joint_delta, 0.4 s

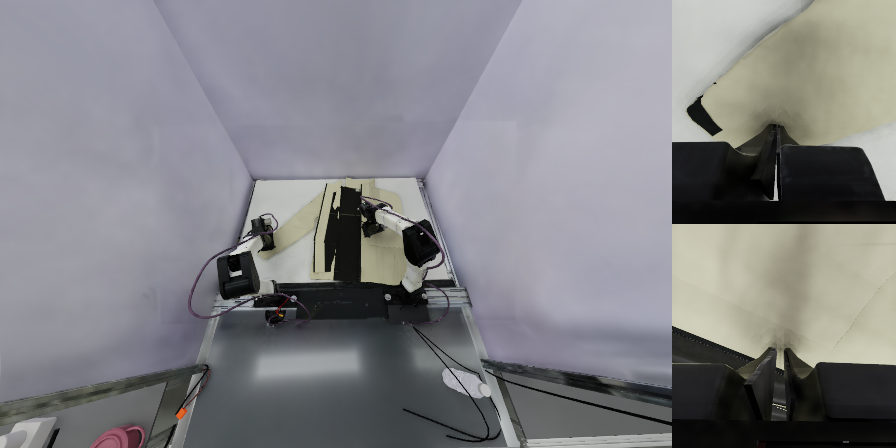R joints 26 106 73 -54 13 97, 316 -150 52, 15 -17 -97, -94 -34 -9, 7. L joints 12 81 37 -21 -2 2, 263 371 26, 41 13 -90, 20 -98 -5, 0. Camera -153 16 959, 51 0 -86, -1 -100 -1

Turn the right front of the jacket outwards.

R373380439542284377493 L497508490498520493500
